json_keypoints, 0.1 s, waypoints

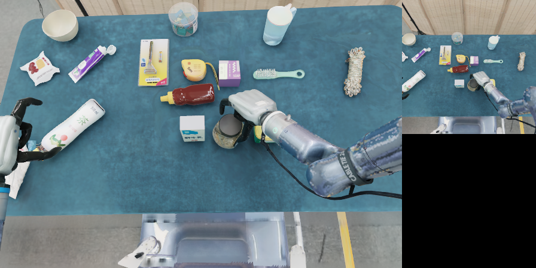R 390 -55 95, -34 56 -76, 88 48 -4, 83, tips -32 80 125, -44 150 130, -41 81 83, -51 85 62, -65 76 51. L 337 354 227, 57 -38 -73, 83 27 50, 92, tips -17 71 137, -11 152 144, 11 77 95, 23 85 78, 40 86 69. Camera 150 0 715, 33 4 -94, 1 -100 -4
{"right": {"points": [430.4, -122.2, 186.2, 344.5, -80.1, 97.4, 435.1, -30.6, 93.2], "thumb": [-32.0, 80.1, 124.6], "index": [-43.5, 150.5, 129.7], "middle": [-41.4, 81.3, 83.0], "ring": [-51.5, 84.7, 62.1], "little": [-65.2, 75.9, 50.8]}, "left": {"points": [269.0, 399.8, 315.1, 382.9, 368.9, 255.2, 290.7, 339.3, 199.4], "thumb": [-17.4, 71.3, 137.0], "index": [-10.6, 152.5, 144.3], "middle": [10.6, 76.7, 95.3], "ring": [23.4, 84.6, 77.6], "little": [39.6, 86.2, 68.6]}}

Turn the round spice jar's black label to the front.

{"right": {"points": [433.1, -121.7, 185.2, 344.2, -86.8, 94.4, 435.5, -27.4, 93.1], "thumb": [-32.0, 80.2, 124.6], "index": [-43.5, 150.3, 129.8]}, "left": {"points": [269.5, 400.4, 315.3, 385.3, 369.9, 256.4, 288.9, 339.4, 198.3], "thumb": [-17.3, 72.3, 136.5], "index": [-10.3, 151.5, 144.5]}}
